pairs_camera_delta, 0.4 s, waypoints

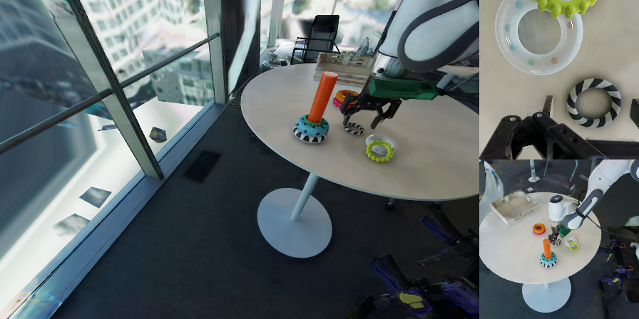R 394 -111 607, 0 71 71, -98 -15 15, 82. Camera 378, 1 -69 -72

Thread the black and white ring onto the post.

position x=-4 y=+3 z=+13 rotation rx=+1.1 ry=-0.1 rz=+0.7 grip=+1
